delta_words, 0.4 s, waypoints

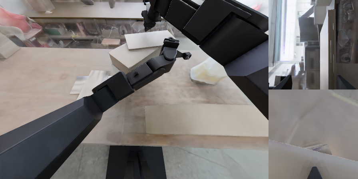R 77 224 581, -22 87 45, 90 1 43, 0. L 194 232 434, 28 0 96, 1 100 0, 49. Base. Camera 526, 0 86 50, 100 0 0

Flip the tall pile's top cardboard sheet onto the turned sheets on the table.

R right 0 tipaway 0 L left 2 down 3 away 1 tipaway 0 open 1 B500500500
